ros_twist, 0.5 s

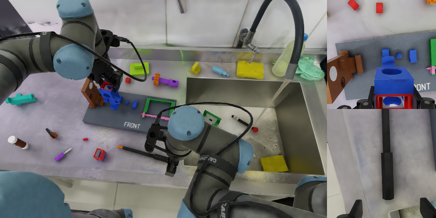R 268 21 306, 2 11 -99, 98 -20 0, 80. L 474 263 421, -1 -1 -100, -19 -98 1, 45. Camera 73 10 1020, 47 8 -88, 9 -100 -4

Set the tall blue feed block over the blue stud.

right_twist: {linear: {x: 0.000, y: 0.000, z: 0.000}, angular: {x: 0.00, y: 0.00, z: 0.00}}
right_gripper: {position: 0.080}
left_twist: {linear: {x: 0.025, y: -0.049, z: -0.021}, angular: {x: 0.00, y: 0.00, z: 0.12}}
left_gripper: {position: 0.005}
